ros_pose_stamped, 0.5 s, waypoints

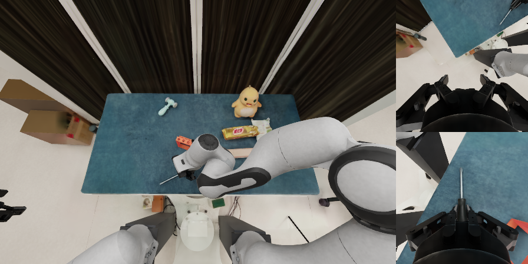R 313 69 22, -17 32 -93, 88 47 0, 21. L 153 540 322, -2 -3 -100, -46 -89 3, 85. Camera 188 -11 830, 39 2 -92, 5 -100 0
right_pose: {position: {x: 0.3127, y: 0.0694, z: 0.0224}, orientation: {x: -0.507, y: -0.841, z: -0.096, w: 0.161}}
right_gripper: {position: 0.0206}
left_pose: {position: {x: 0.1528, y: 0.5401, z: 0.3218}, orientation: {x: 0.972, y: -0.235, z: -0.005, w: 0.015}}
left_gripper: {position: 0.0849}

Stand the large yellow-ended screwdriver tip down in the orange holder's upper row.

right_pose: {position: {x: 0.3149, y: 0.0706, z: 0.0788}, orientation: {x: -0.472, y: -0.876, z: -0.040, w: 0.086}}
right_gripper: {position: 0.0000}
left_pose: {position: {x: 0.1526, y: 0.5401, z: 0.3220}, orientation: {x: 0.971, y: -0.237, z: -0.003, w: 0.016}}
left_gripper: {position: 0.0850}
